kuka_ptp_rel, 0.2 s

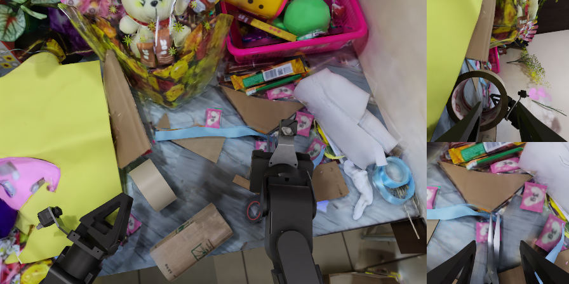R joints -31 -10 10 -60 6 -17 50, 611 -88 46, 68 -6 -73, -7 -100 2, 53. L joints 10 -2 12 72 86 -14 -43, 514 188 80, 85 -53 3, -9 -9 99, 42. Camera 420 27 642, 34 1 -94, 1 -100 -1

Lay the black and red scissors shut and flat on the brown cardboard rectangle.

R: PTP_REL {A1 -3.45, A2 0.84, A3 5.18, A4 0.18, A5 -0.96, A6 -4.83, A7 18.74}
R: GRIP(53.1)
L: PTP_REL {A1 -0.08, A2 -0.12, A3 0.10, A4 0.03, A5 0.06, A6 -0.03, A7 -0.07}
L: GRIP(41.9)
